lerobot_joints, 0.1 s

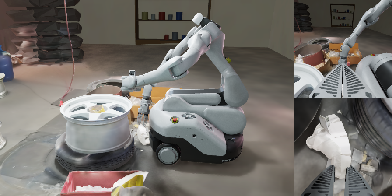R joints -5 -39 -99 -60 6 -2 28, 448 -197 83, 13 26 -96, 97 17 18, 33. L joints 3 72 73 -98 -54 -9 -58, 429 55 510, -2 -92 -38, -100 0 3, 0. Camera 109 1775 1073, 14 -93 -34, -99 -15 0
{"right_j1.pos": -4.8, "right_j2.pos": -39.3, "right_j3.pos": -98.8, "right_j4.pos": -59.7, "right_j5.pos": 5.6, "right_j6.pos": -2.0, "right_j7.pos": 28.2, "right_grip.pos": 27, "left_j1.pos": 3.0, "left_j2.pos": 72.0, "left_j3.pos": 73.0, "left_j4.pos": -98.3, "left_j5.pos": -53.8, "left_j6.pos": -9.1, "left_j7.pos": -58.1, "left_grip.pos": 0}

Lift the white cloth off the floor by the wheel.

{"right_j1.pos": -5.2, "right_j2.pos": -39.6, "right_j3.pos": -97.9, "right_j4.pos": -56.8, "right_j5.pos": 7.2, "right_j6.pos": 0.7, "right_j7.pos": 29.2, "right_grip.pos": 19, "left_j1.pos": 3.0, "left_j2.pos": 72.0, "left_j3.pos": 73.0, "left_j4.pos": -98.3, "left_j5.pos": -53.8, "left_j6.pos": -9.1, "left_j7.pos": -58.1, "left_grip.pos": 0}
